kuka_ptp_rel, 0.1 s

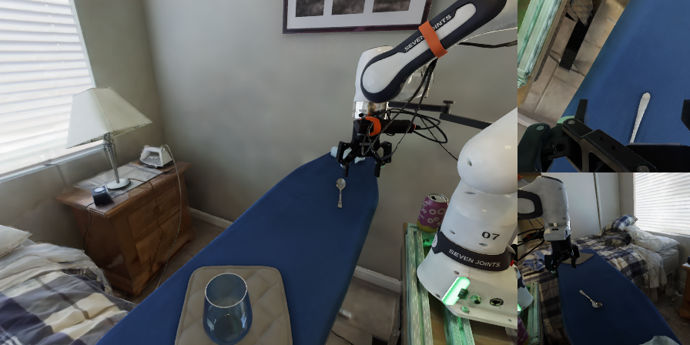R joints -24 -34 -11 -167 -3 126 34, 246 -146 108, -5 13 -99, 90 44 1, 88. Camera 207 597 454, 41 -80 -43, -89 -45 -1

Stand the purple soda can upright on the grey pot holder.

PTP_REL {A1 -1.79, A2 -0.09, A3 -1.43, A4 0.15, A5 -1.03, A6 -0.64, A7 -1.31}
GRIP(87.8)
